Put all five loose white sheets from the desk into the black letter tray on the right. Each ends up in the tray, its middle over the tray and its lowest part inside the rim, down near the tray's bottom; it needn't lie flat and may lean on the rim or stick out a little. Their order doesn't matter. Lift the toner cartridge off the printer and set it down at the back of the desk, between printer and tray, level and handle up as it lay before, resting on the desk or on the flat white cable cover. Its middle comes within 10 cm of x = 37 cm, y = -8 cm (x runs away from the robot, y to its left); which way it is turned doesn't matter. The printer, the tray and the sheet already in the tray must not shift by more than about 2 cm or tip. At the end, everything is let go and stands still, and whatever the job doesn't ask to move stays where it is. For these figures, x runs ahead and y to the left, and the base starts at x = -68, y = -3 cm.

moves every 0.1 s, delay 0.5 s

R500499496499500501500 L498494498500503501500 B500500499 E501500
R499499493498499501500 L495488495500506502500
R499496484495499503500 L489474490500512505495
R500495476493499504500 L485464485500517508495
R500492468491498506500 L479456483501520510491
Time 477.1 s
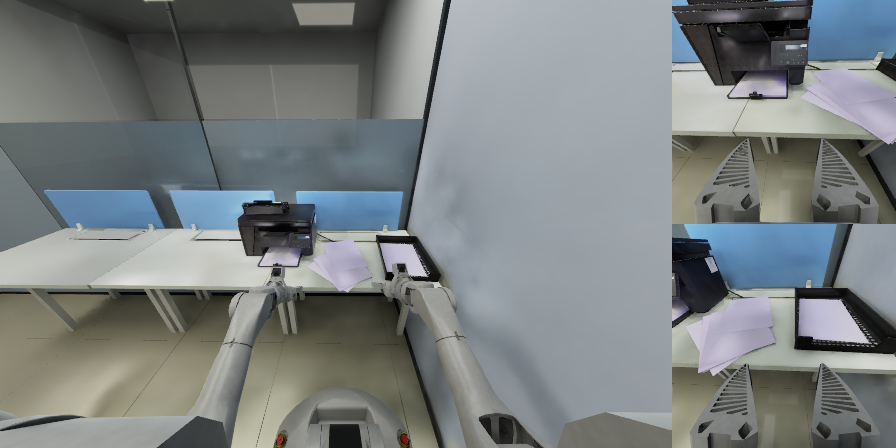C527 R555662413496562578600503503119e551605265 L441666409497565576600501503119e434605261 E500527

R499491462489497507500 L478455482501521510494
R500490459488497507500 L475454481500522510492
R499489459488497508500 L476454481500522510495
R504490459487497506500 L476453483501521511491
R506489451484497506500e587488508 L479453483501522511494
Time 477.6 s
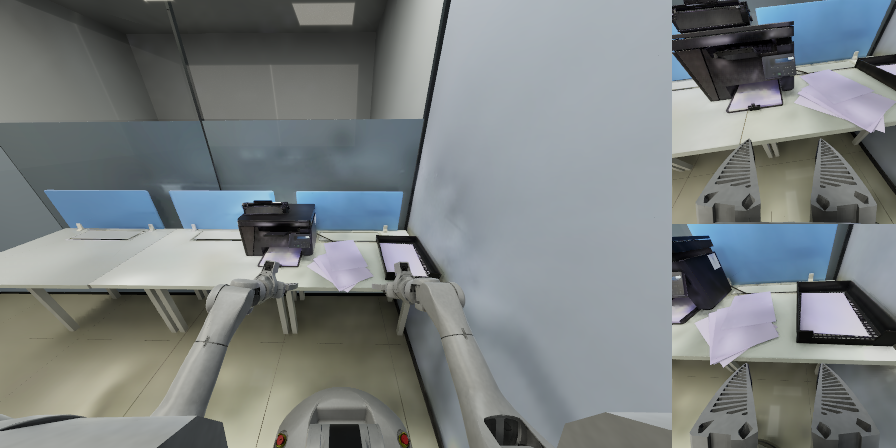C527 R554660406491568573600508505119e552605264 L438653406508564576598508483113e421601259 E500527

R506486440481499501488e576485511 L480453482501522511492
R506482432478500495488e640447509 L479454482501522510495
R502480424476500491483e672401523 L479456482500522510491
R510488410471503487490e676359542 L478456482500522510494
R532505395464509482485e656332556 L479455483501522510492
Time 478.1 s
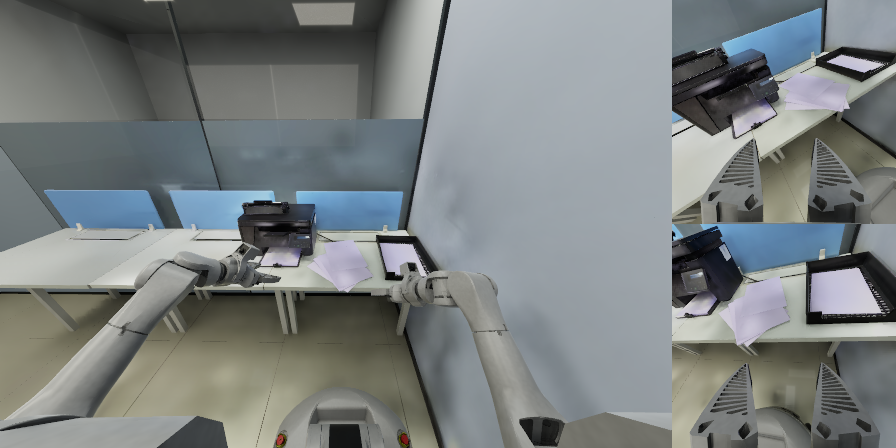C527 R550657391479575562597521508119e566605265 L429630397526566570583523449099e393581256 E500527

R567522387459518477491e625317561 L479453484501521510495
R596530392459525475488e594317557 L479452485501521509492e492446507
R610529398460530474494e569324551 L479451487502520509495e495445510
R617525409463532475492e551338542 L479459490502516509494
R619519420467533475500e537353534 L484464492502513507500
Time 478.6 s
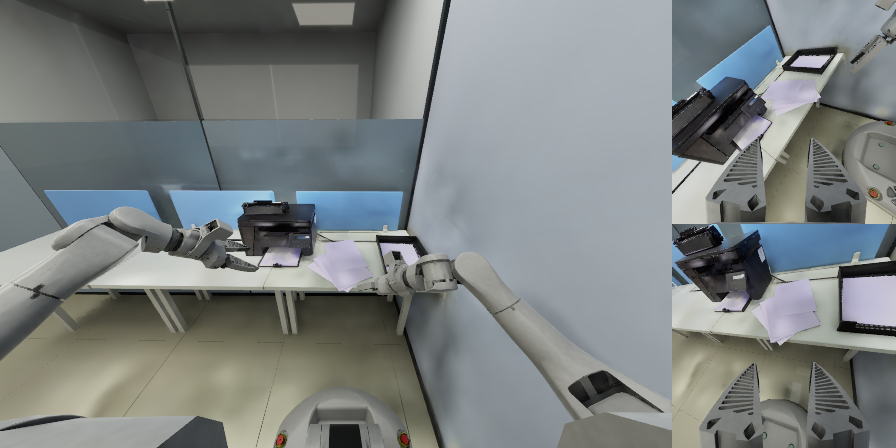C527 R527642385467575557594522526092e593595273 L420606388540571558552534422085e379556253 E500527

R617512435473532477500e528372524 L489473496502509504500
R610504452479530479500e520392515 L489480499502505503500
R593496472487525483500e515418507 L494488500501502502500
R565488492494518488500e509445502 L497492501
R527483511501508495500e503474501 L500496501
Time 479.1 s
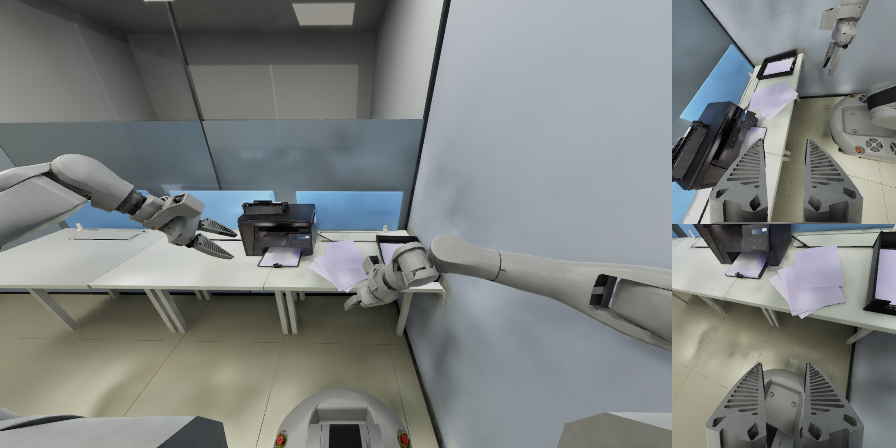C527 R517644364472588538594516530074e612564293 L413587380547577543518539410075e377535257 E500527

R504492508 L501498500
L501498500
R502501499
R502501499
hold
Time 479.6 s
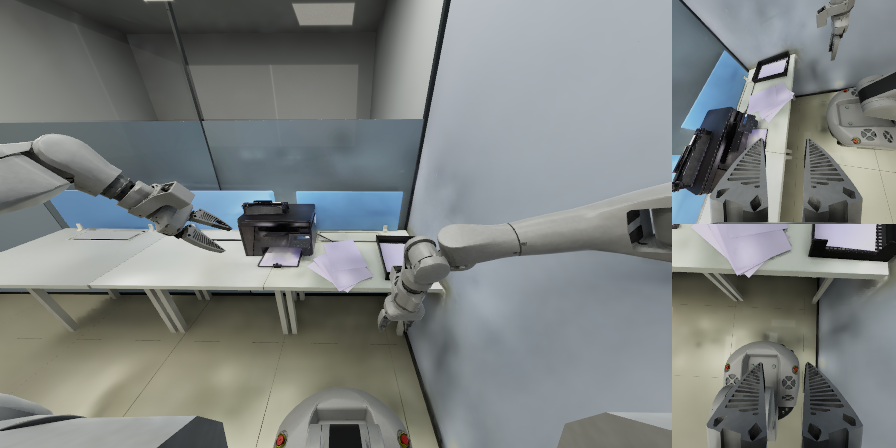C527 R545647349499598521600501503073e618536299 L410581379547578541511541409074e378525258 E500527

B505501499
B510502499
B515502499
B519503500
B521504499
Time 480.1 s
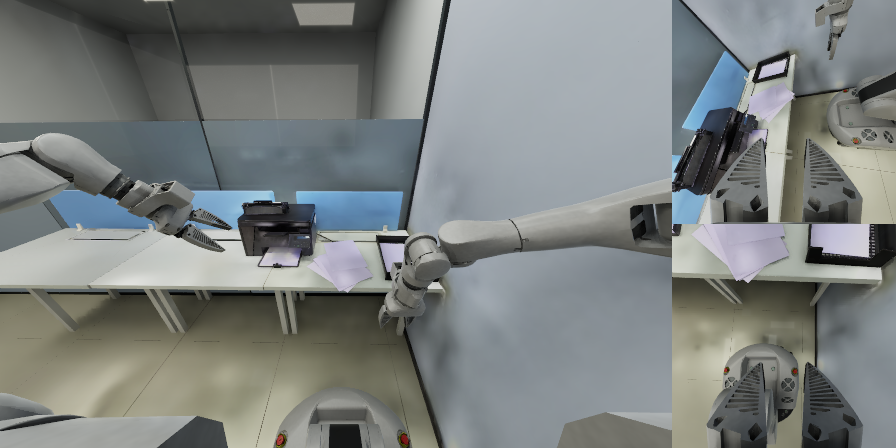C527 R545646350499598522600500502073e618534299 L410581379547578541511541410074e378525259 E500527

B522505499
B522505499
B522505499
B522505499
B522505499
B523505499
B523505499
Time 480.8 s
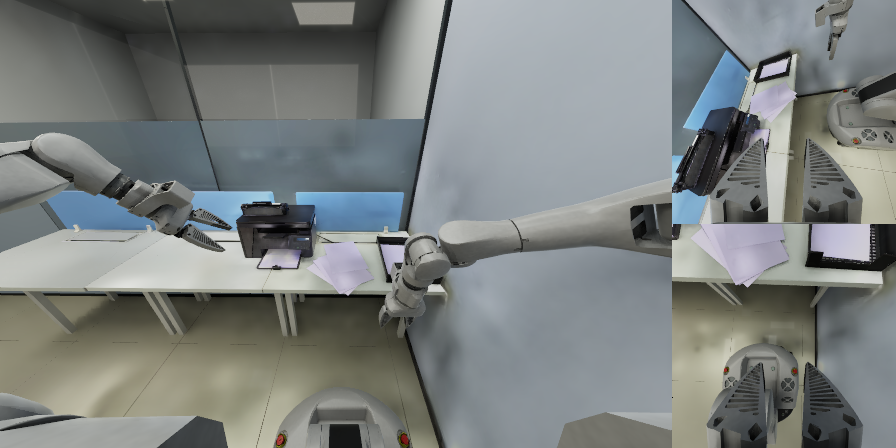C527 R546644347499598522600500501073e618532295 L411579378548578541510541409074e377523257 E500527

B523505499
B523506499
B522506499
B522506499
B522505499
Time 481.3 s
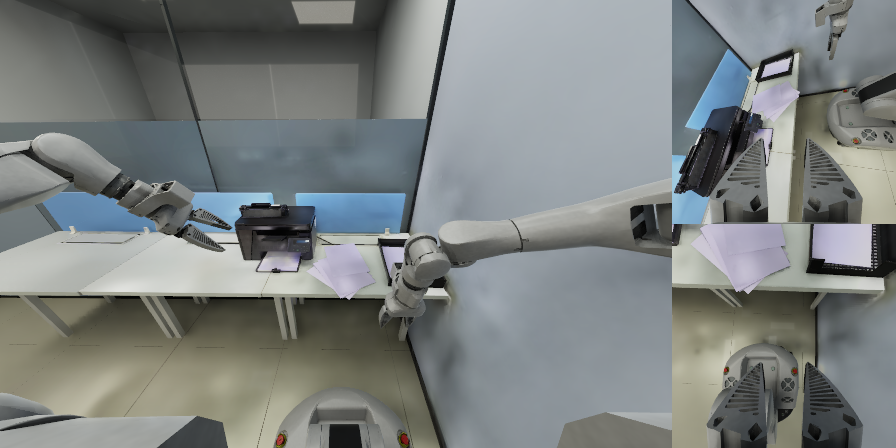C528 R547646352499598522600500502073e620534301 L413581382547578541510541410074e380525261 E500527

B522505499
B523505498
B523505498
B523505499
B523505499
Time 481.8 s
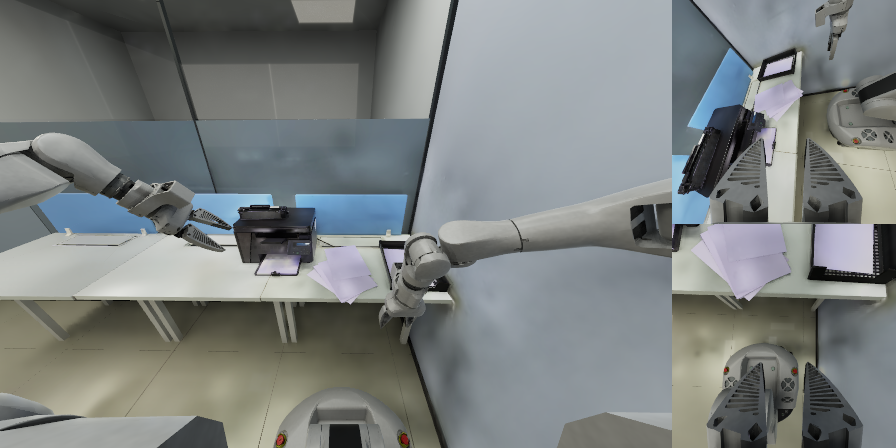C527 R545650350499598522600500502073e618538299 L410584380547578541510541409074e377528259 E500527

B522505499
B522505499
B522505499
B522505499
B522505499
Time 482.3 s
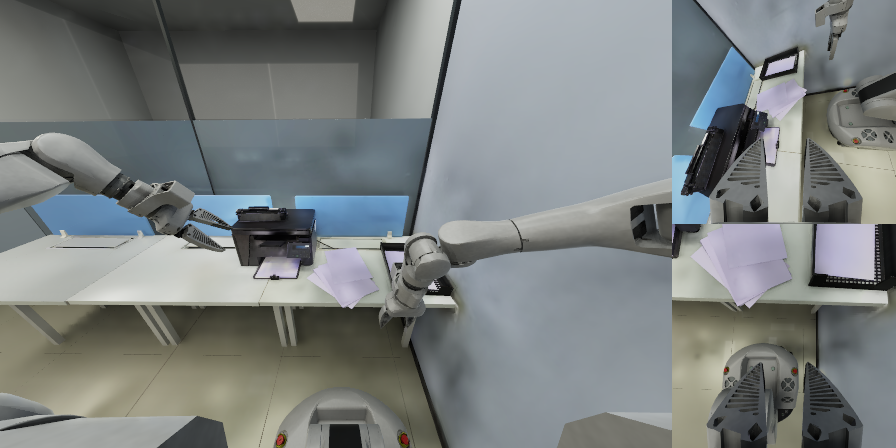C527 R547646350500598522600500500073e619534298 L412581382548578540509541409074e377525261 E500527

B523506499
B523506498
B523506498
B523505498
B522505499
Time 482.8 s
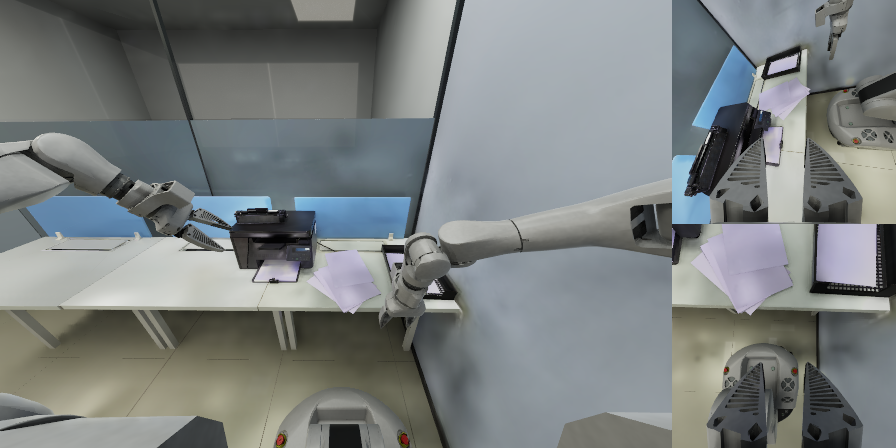C528 R547646356499598522600500501073e619534304 L412581387548578541510541409074e378524266 E500527

B522505499
B522505499
B522505499
B523505499
B523505499
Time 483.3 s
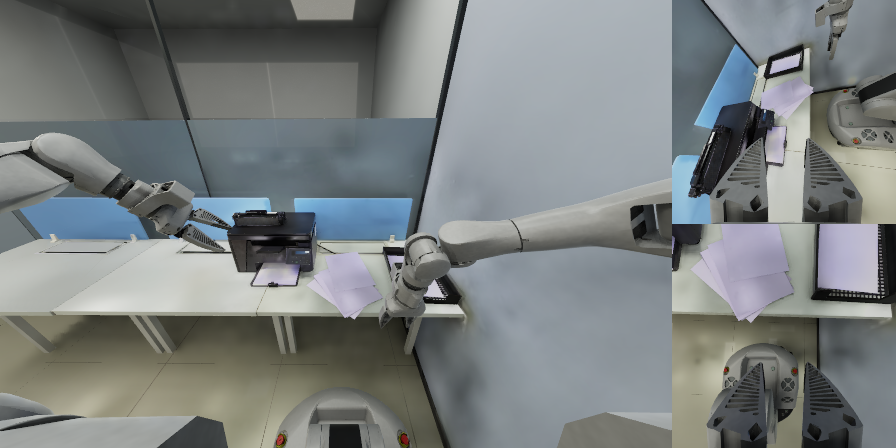C528 R546646350499598522600500501073e619534298 L412581381548578541510541409074e377525260 E500527

B523505499
B523505499
B522506499
B522506499
B522506499
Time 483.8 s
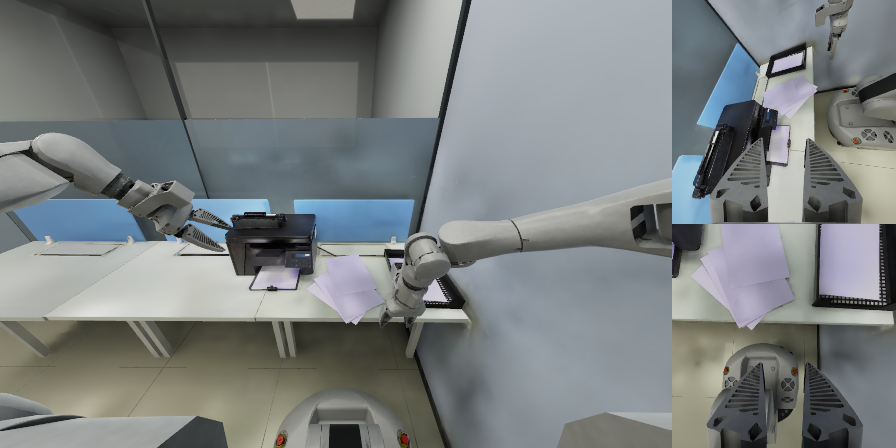C527 R549648351499598522600500503073e622536300 L414582379547578541511541410074e382526258 E500527

B522505499
B522505498
B523505498
B523505499
B523505499
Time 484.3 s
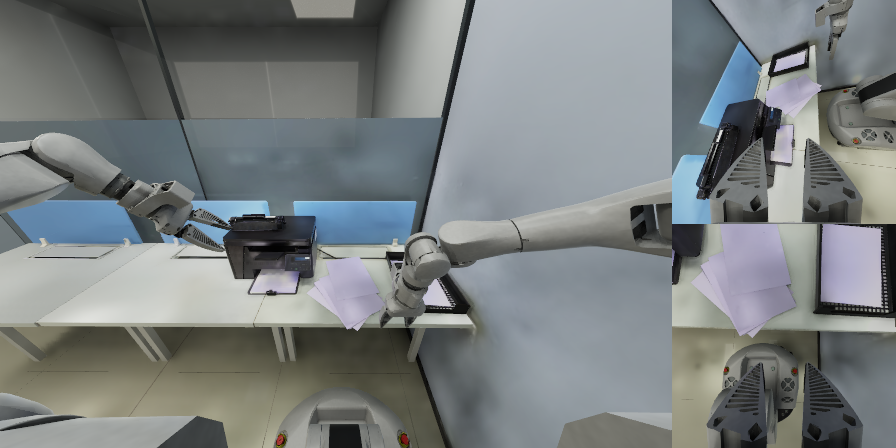C528 R547644351499598522600500502073e620532300 L412579381547578541511541410074e379523260 E500527

B523505499
B522505499
B522505499
B522505499
B522505499
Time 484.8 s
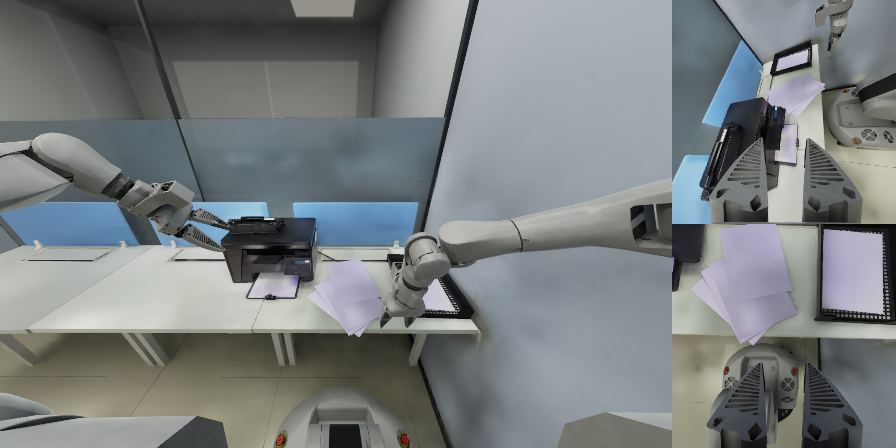C527 R546644352499598522600500501073e619532300 L411578382548578541510541409074e378522261 E500527

B522506499
B522506499
B523506499
B523505499
B523505498
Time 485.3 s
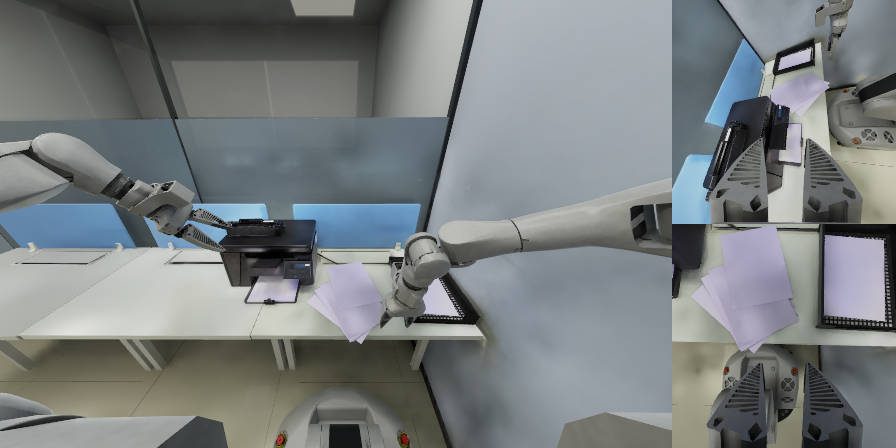C527 R547644352499598522600500502073e619532301 L412578382547578541510541409074e379522261 E500527

B523505498
B522505499
B522505499
B522505499
B522505499
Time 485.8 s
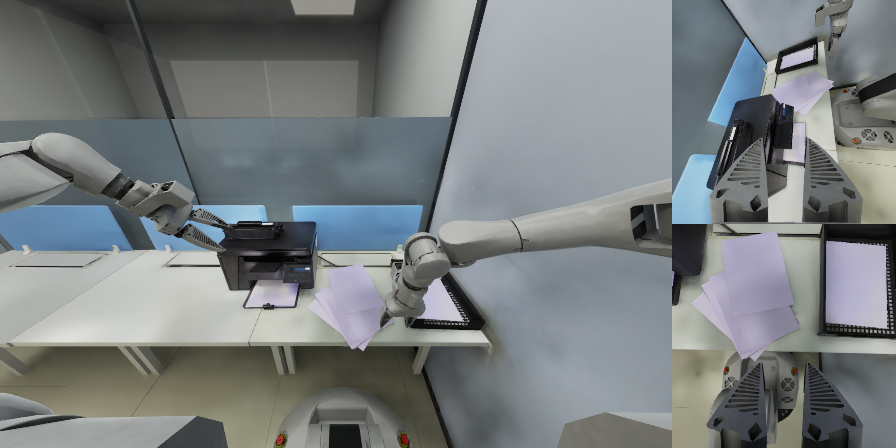C527 R549646352499598522600500503073e622534301 L414581380547578541511541410074e382525259 E500527

B522505499
B523505499
B523506499
B523506499
B523506499
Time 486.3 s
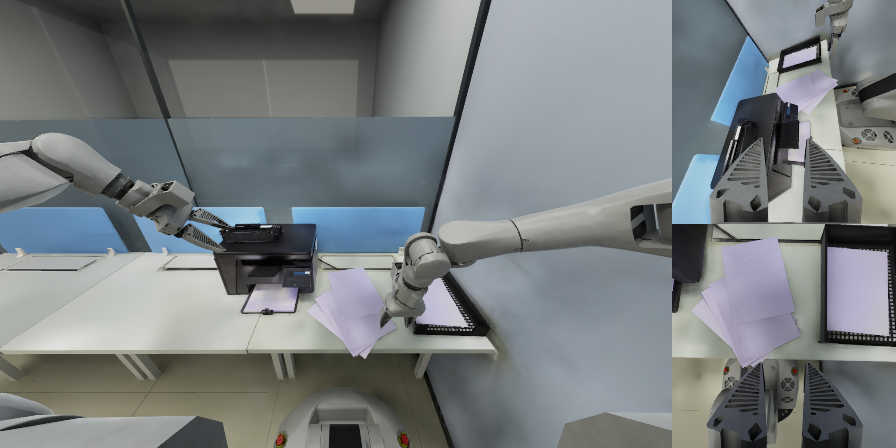C527 R549646350499598522600500501073e622534299 L415580381548578541510541409074e381524260 E500527

B522505498
B522505499
B522505499
B522505499
B523505499
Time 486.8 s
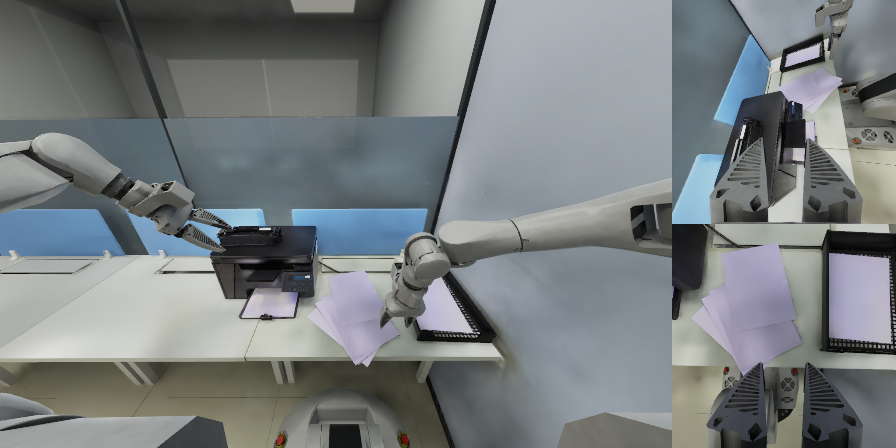C527 R546648349499598522600500502073e619536298 L411582379547578541510541409074e378526258 E500527

B523505499
B523505498
B522505498
B522506499
B522506499
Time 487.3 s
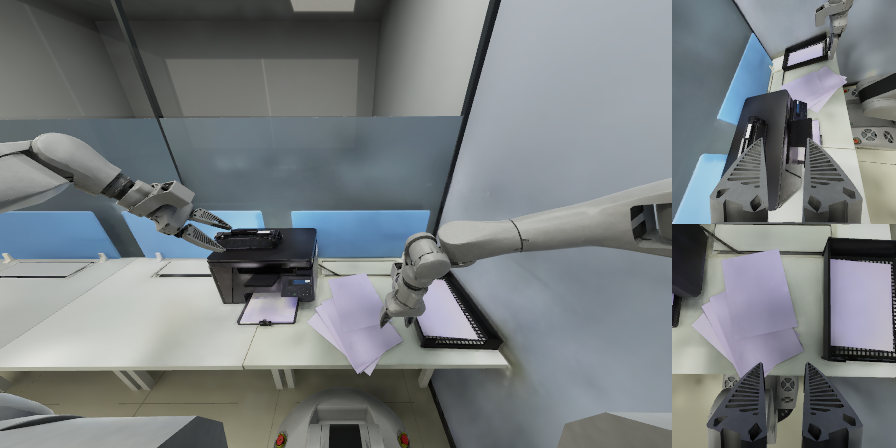C527 R547643350499598522600500502073e620531299 L413578380547578541510541409074e379521259 E500527

B522506499
B523505499
B523505499
B523505499
B523505499
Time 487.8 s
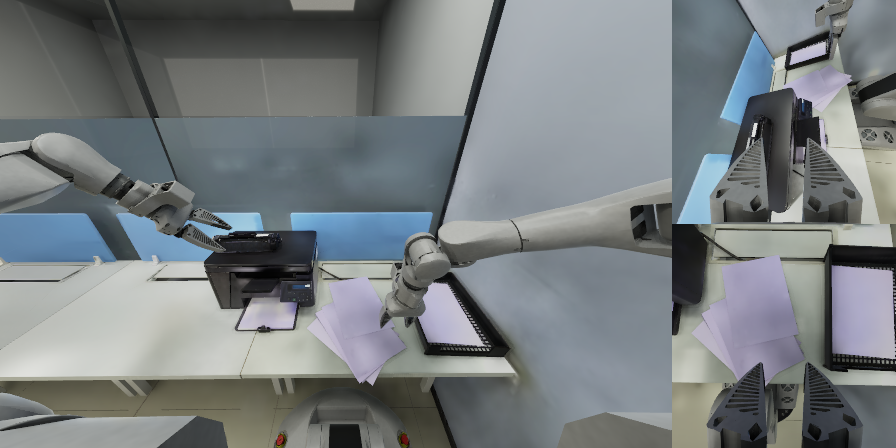C526 R546643352499598522600500503073e619531301 L411577381547578541511541410074e379521260 E500527

B522505499
B522505499
B522505499
B522505498
B522505498
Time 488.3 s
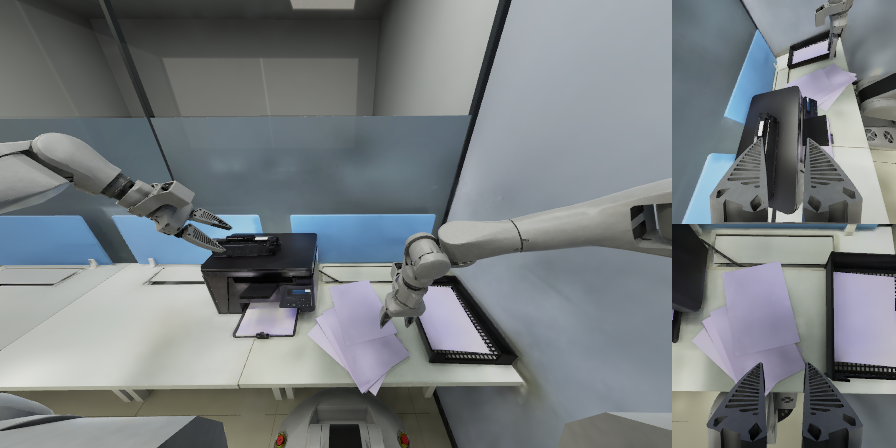C527 R546646350499598522600500501073e618534298 L411580380548578541510541409074e377524260 E500527

B522506499
B523506499
B523506499
B523505499
B523505499
